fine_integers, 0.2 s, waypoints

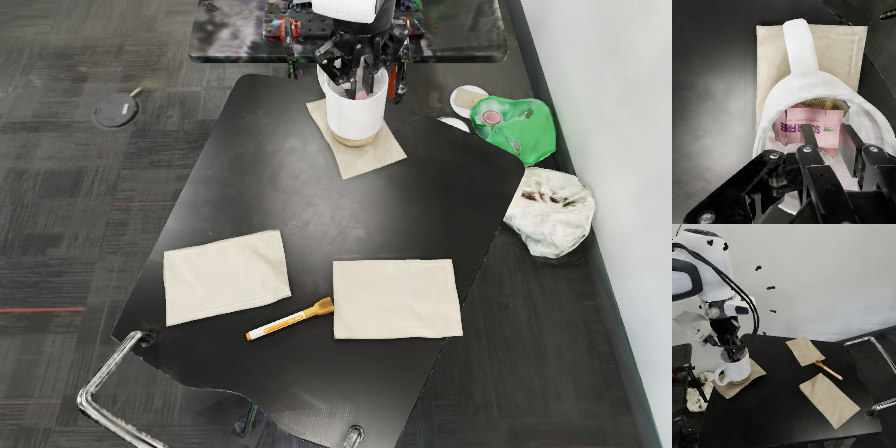R 372 6 94, -1 0 -100, -44 90 0, 24. Camera 831 -27 557, -46 0 -89, 1 100 -1
37158,570,9409,7131,-30532,18,2434

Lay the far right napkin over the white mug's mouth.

37155,571,9718,7151,-30532,17,2420
